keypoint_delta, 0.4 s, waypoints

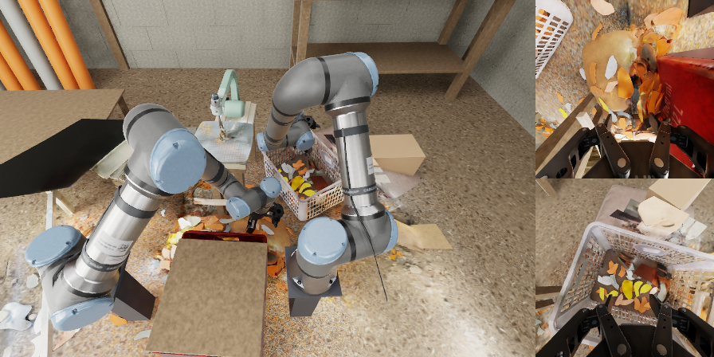R 171 938 968, 21 95 22, 73 0 -69, 72. L -79 1010 589, -30 95 9, -17 4 -98, 75. Camera 738, 0 77 64, 100 0 0

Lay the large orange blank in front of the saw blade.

R500500500497500503503500497 L536615508464484509435470502
